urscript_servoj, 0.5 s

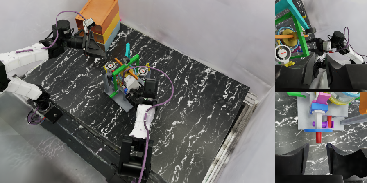R joints 27 79 52 -24 -28 -50, 286 -98 136, 29 67 -68, 95 -14 26, 43. L joints -8 66 48 11 49 -61, 298 112 309, 54 -84 -8, -30 -28 91, 26. Camera -167 -423 1105, 42 31 -85, 60 -80 1
servoj([0.4780, 1.3722, 0.9094, -0.4140, -0.4958, -0.8747]) # right
rq_move(133) # right
servoj([-0.1368, 1.1526, 0.8315, 0.1895, 0.8477, -1.0619]) # left
rq_move(182) # left

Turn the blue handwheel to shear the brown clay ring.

rq_move(131) # right
servoj([-0.1443, 1.1439, 0.8062, 0.1652, 0.8395, -1.0606]) # left
